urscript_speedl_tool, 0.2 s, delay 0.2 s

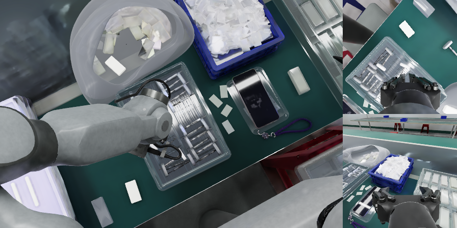R 428 928 371, -64 57 51, 62 0 78, 89. L -52 1054 159, 0 100 0, -94 0 33, 14. Camera 1144, 0 98 20, 100 0 0

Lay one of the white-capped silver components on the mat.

speedl(in_tool([0.000, 0.000, 0.000, 0.00, 0.00, 0.00]), a=5) # right
rq_move(0) # right
speedl(in_tool([-0.012, -0.015, 0.016, 0.00, -0.01, 0.26]), a=5) # left
rq_move(214) # left
